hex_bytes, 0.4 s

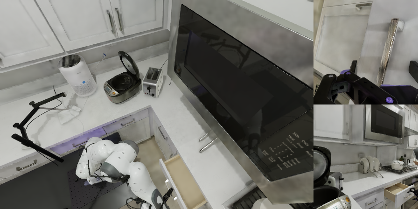R 90 1293 114, 51 62 59, 42 -78 46, 87. Camera 1136, 0 81 59, 100 1 0

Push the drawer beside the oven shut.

702999A3480C7FA7FA000
